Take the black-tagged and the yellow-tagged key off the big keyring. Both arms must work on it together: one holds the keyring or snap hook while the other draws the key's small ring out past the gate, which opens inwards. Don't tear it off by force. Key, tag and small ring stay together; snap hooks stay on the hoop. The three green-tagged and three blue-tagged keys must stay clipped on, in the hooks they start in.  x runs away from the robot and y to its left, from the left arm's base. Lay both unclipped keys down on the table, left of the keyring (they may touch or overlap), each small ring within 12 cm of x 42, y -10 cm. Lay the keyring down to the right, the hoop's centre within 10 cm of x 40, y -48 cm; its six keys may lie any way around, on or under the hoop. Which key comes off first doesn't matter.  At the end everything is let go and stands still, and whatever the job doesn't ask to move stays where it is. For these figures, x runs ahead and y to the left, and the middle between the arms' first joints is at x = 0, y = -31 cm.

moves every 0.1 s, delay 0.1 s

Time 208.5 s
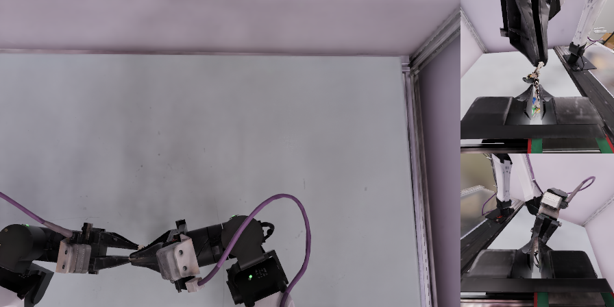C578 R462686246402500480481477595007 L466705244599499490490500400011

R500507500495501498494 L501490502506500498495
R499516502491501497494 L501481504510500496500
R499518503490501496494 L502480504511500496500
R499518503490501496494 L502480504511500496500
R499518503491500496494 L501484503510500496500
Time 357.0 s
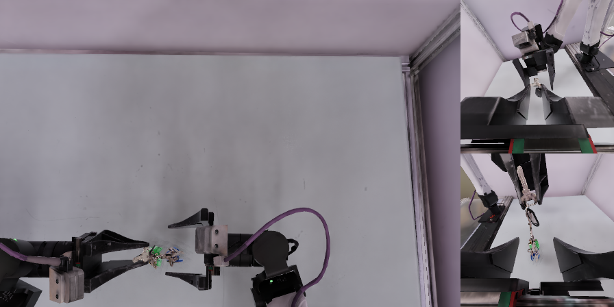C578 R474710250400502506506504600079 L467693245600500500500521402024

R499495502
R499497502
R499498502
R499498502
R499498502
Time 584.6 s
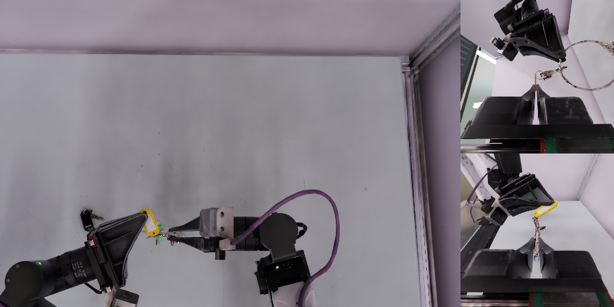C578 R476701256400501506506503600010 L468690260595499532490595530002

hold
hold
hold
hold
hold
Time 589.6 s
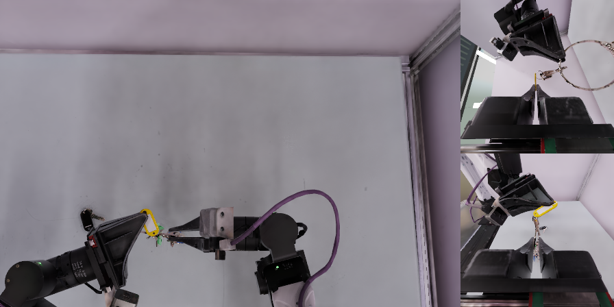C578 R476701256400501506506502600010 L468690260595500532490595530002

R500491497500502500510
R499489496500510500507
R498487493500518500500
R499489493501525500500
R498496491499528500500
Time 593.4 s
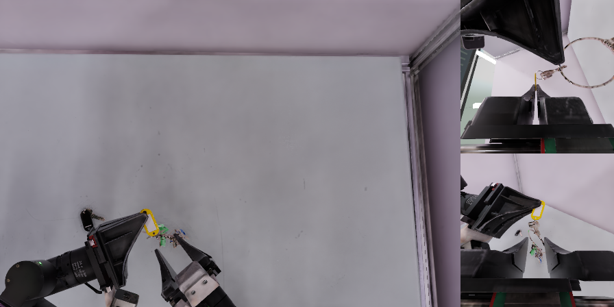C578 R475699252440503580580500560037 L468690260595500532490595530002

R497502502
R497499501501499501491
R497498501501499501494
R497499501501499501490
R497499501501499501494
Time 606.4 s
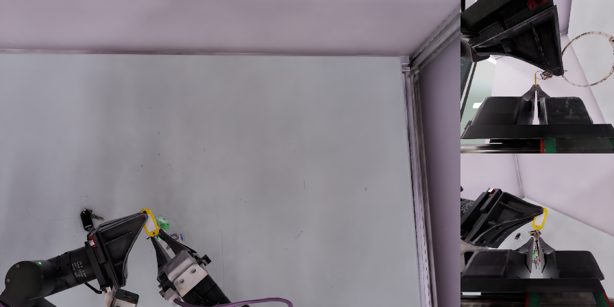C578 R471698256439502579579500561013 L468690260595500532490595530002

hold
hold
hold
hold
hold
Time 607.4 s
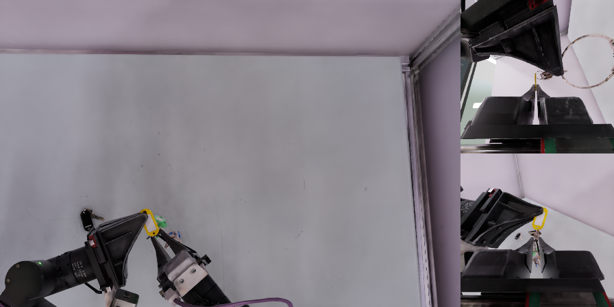C578 R471698256439502579579500561013 L468690260595500532490595530002

hold
hold
hold
hold
hold
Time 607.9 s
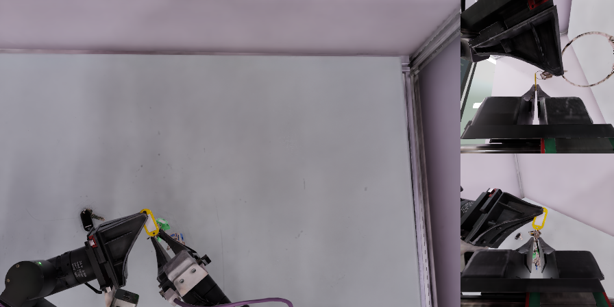C578 R471698256439502579579500561013 L468690260595500532490595530002

hold
hold
hold
hold
hold
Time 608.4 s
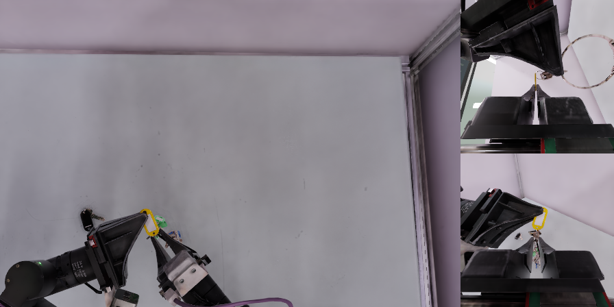C578 R471698256439502579579500561013 L468690260595500532490595530002

hold
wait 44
R501500500500500500495
R501500500499500500495
R500500500500500500495
R500500500500500500495
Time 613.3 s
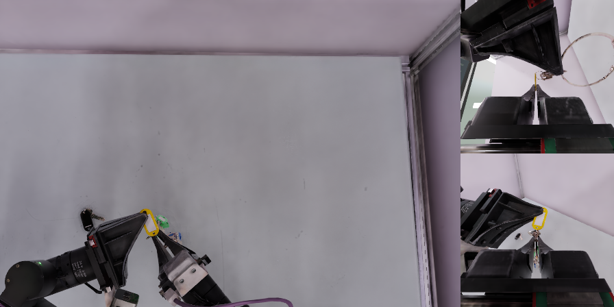C578 R471698256439502579579500561008 L468690260595500532490595530002

R500500500500500500495
R501500500500500500495
R500500500500500500505
hold
hold
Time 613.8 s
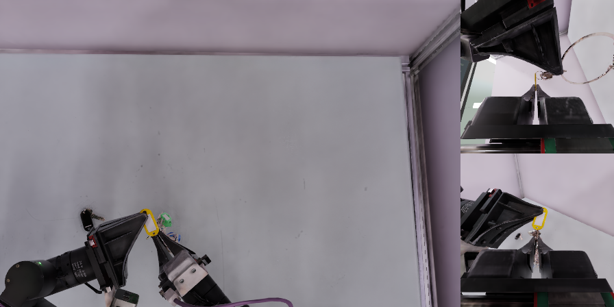C578 R471698256439502579579500561007 L468690260595500532490595530002

hold
hold
hold
hold
hold
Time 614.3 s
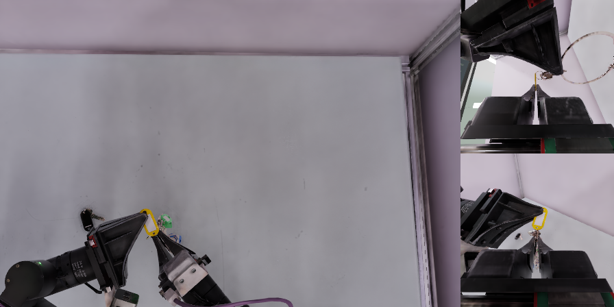C578 R471698256439502579579500561007 L468690260595500532490595530002

hold
hold
hold
hold
hold
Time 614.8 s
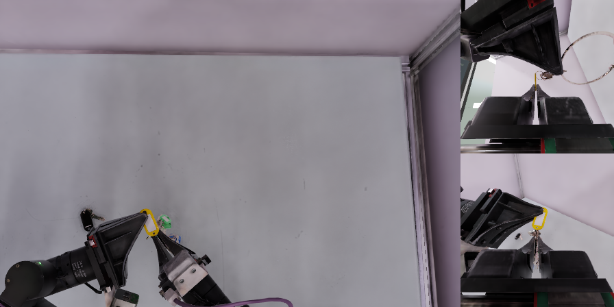C578 R471698256439502579579500561007 L468690260595500532490595530002

hold
hold
hold
hold
hold
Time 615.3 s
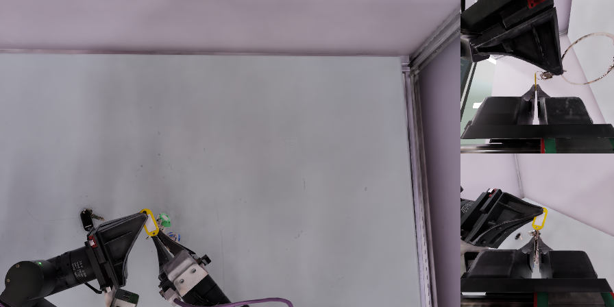C578 R471698256439502579579500561007 L468690260595500532490595530002

hold
hold
hold
hold
hold
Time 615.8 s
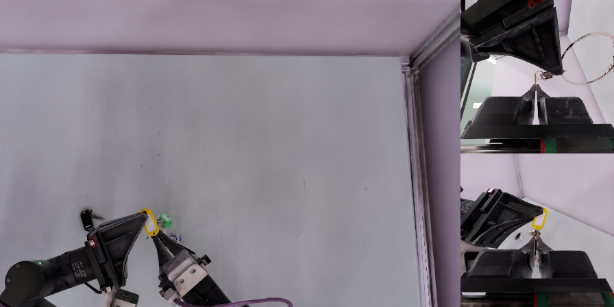C578 R471698256439502579579500561007 L468690260595500532490595530002

hold
hold
hold
hold
hold
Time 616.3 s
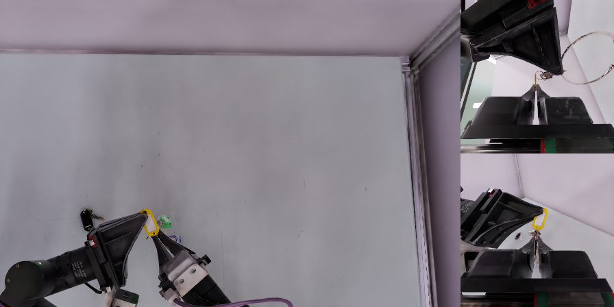C578 R471698256439502579579500561007 L468690260595500532490595530002

hold
hold
hold
hold
hold
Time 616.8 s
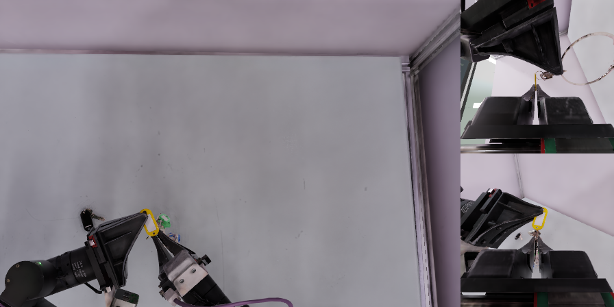C578 R471698256439502579579500561007 L468690260595500532490595530002

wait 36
R500498499494500506500
R498497498489500513500
R498496498484500518500
R497495497481500522500
R496495496480499523500
R497495497479499524500
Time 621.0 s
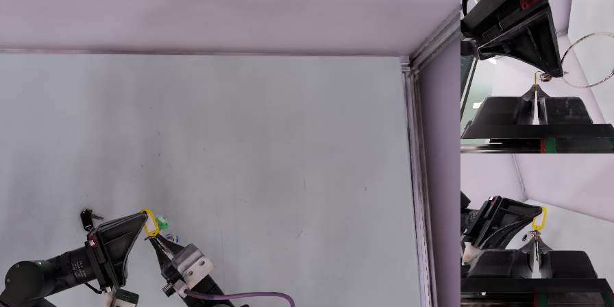C578 R470698255439503579578519559007 L468690260595500532490595530002

R498495497479500524500
R497494497479499525500
R497494497479499525500
R497494498479499526500
R498494498479499526500
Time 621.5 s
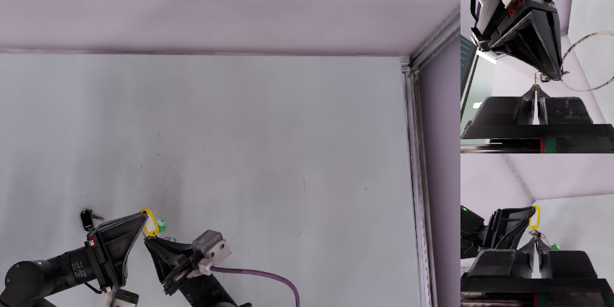C578 R469698254439506579570552550007 L468689260595499532490595530002

R497494498479499526500
R498494498480499526500
R498493498480499526500
R499493498480499526500
R499492498480499526500
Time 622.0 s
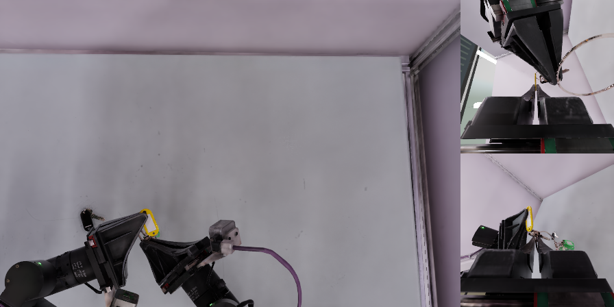C578 R467698254438508578552579532007 L468689260595499532490595531002

R500492498481500526500
R500492498481500526500
R501493498481500527500
R501493498481500527500
R502494498481500527500
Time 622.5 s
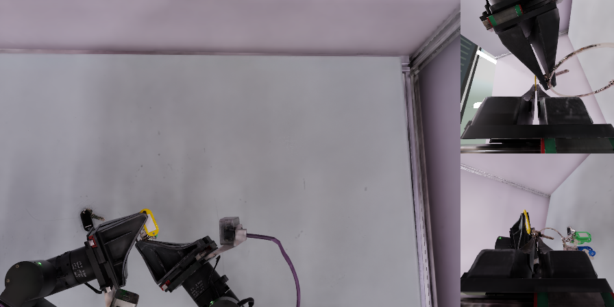C578 R466696253437509577528595511007 L468689260595499532490595531002

R503495498480500526500
R504497498486500520500
R504498498491499513500
R504499498496499508500
R504499498498499505500
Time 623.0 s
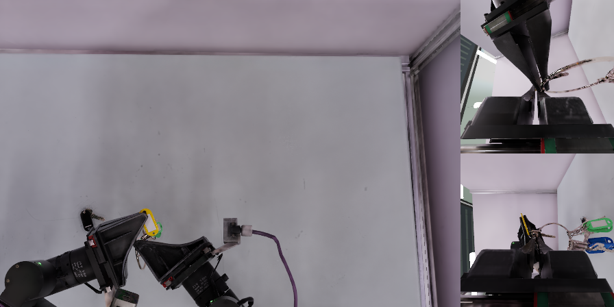C578 R465694253436509576506600493007 L468689261595499532490595531002

R504500498500499504500
R504500498500499504500
R504500499
R502500499
hold
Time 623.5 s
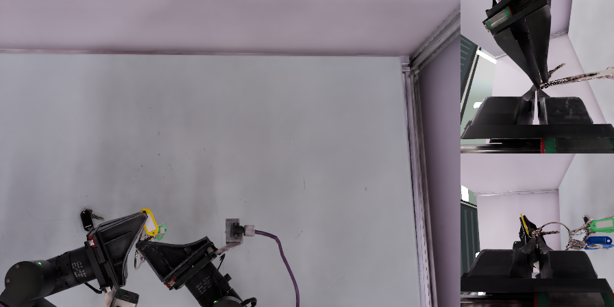C578 R466694252435508576502600492007 L468689261595499532490595531002

hold
hold
hold
hold
hold
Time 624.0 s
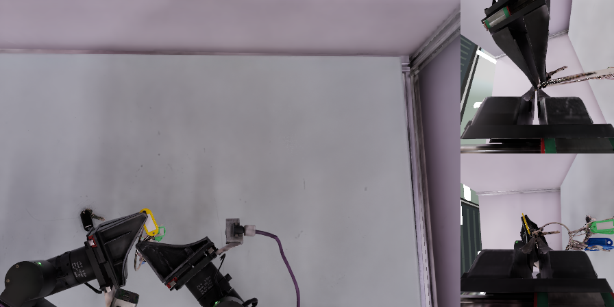C578 R466694252435506576501600492007 L468689261595499532490595531002

hold
hold
hold
hold
hold
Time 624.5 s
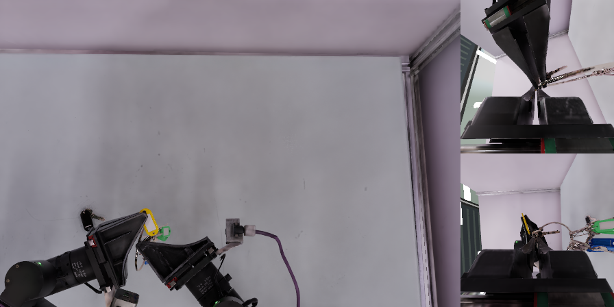C578 R466694252435507576501600492007 L468689261595499532490595531002

hold
hold
hold
hold
hold
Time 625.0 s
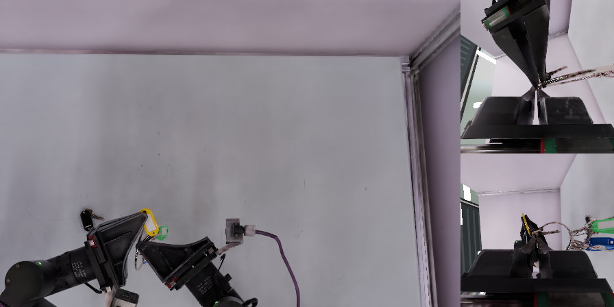C578 R466694252435507576501600492007 L468690261595499532490595530002

hold
hold
hold
hold
hold
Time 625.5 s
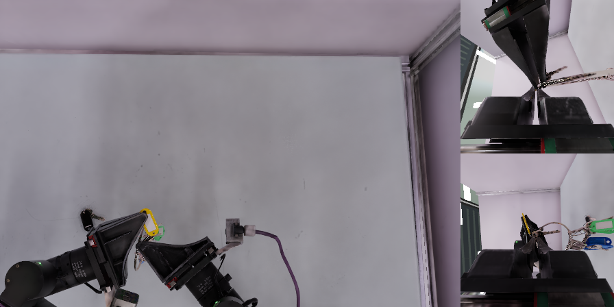C578 R466694252435507576501600492007 L468690261595500532490595530002

hold
hold
hold
hold
hold
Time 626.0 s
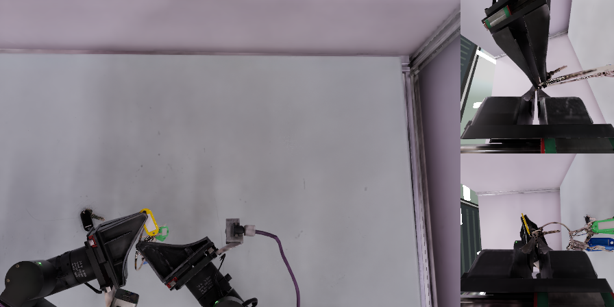C578 R466694252435507576501600492007 L468690261595500532490595530002

hold
hold
hold
hold
hold
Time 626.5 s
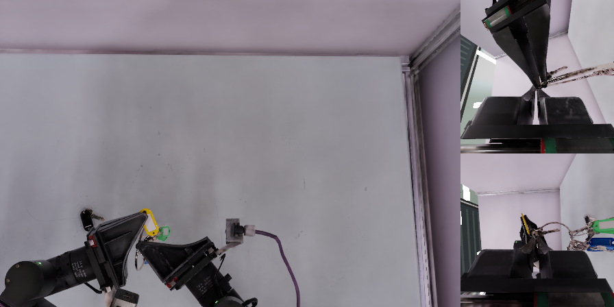C578 R466694252435507576501600492007 L468690261595500532490595530002

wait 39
L498498498
L497497497
L497495497
L496492496
L496490497
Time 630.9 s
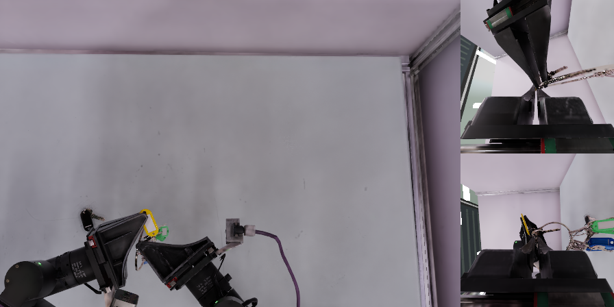C578 R466694252435507576501600492007 L468689260595500532490595530002

L497489498
L497489499
L498489501
L498489501
L499489501
